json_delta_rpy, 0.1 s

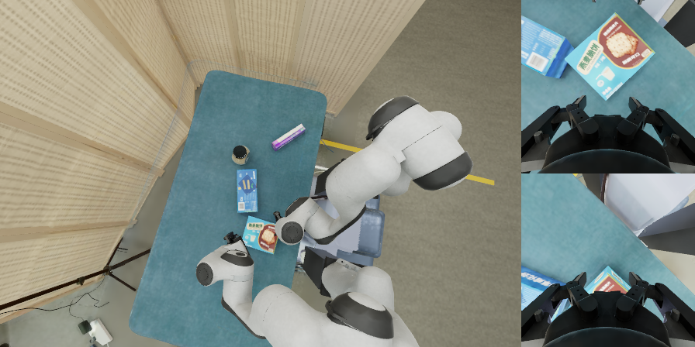R 305 70 79, 0 -1 -100, -65 76 -1, 85. L 472 196 76, -22 -18 -96, -65 76 0, 85. Camera 411 38 1092, 5 -18 -98, -98 -22 0

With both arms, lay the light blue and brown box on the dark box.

{"right": {"position": {"x": 0.0, "y": 0.5, "z": -0.2}}, "left": {"position": {"x": 0.0, "y": -0.1, "z": 0.5}}}
